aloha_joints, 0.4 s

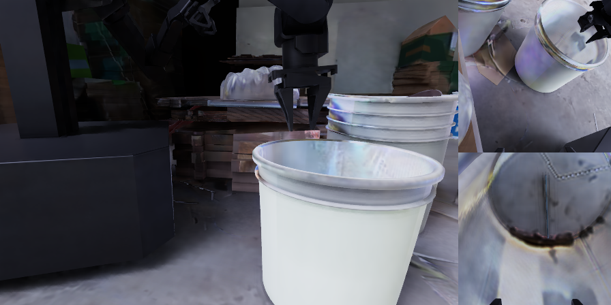R joints -54 57 70 -83 -52 47 69, 417 -361 302, 6 -7 -100, 96 -27 8, 34. L joints 36 -50 -19 134 94 26 -66, 351 145 573, 39 -76 -52, -64 -63 45, 28. Camera 191 -735 352, 24 94 -24, 97 -25 0
[0.622, -0.879, -0.332, 2.332, 1.649, 0.457, -1.150, 0.28, -0.949, 0.997, 1.217, -1.450, -0.900, 0.815, 1.204, 0.34]

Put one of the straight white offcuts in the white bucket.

[0.622, -0.879, -0.332, 2.332, 1.649, 0.457, -1.150, 0.30, -0.917, 0.971, 1.227, -1.605, -0.943, 0.683, 1.292, 0.35]
